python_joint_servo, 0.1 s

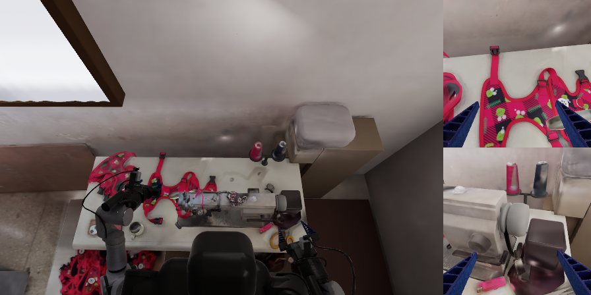R joints 65 -46 -12 -137 5 -15 -47, 238 -318 200, 92 25 -30, 26 -96 0, 103. L joints -7 30 25 -124 48 82 94, 433 322 198, 72 -22 -66, -18 -98 12, 103. Camera 64 -34 1297, 45 2 -89, 1 -100 -1
right.servo_j([1.136, -0.799, -0.207, -2.391, 0.092, -0.256, -0.814])
right.gripper.move(0.103)
left.servo_j([-0.118, 0.519, 0.428, -2.158, 0.835, 1.428, 1.633])
left.gripper.move(0.103)

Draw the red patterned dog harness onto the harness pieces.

left.servo_j([-0.231, 0.550, 0.432, -2.069, 0.851, 1.588, 1.435])
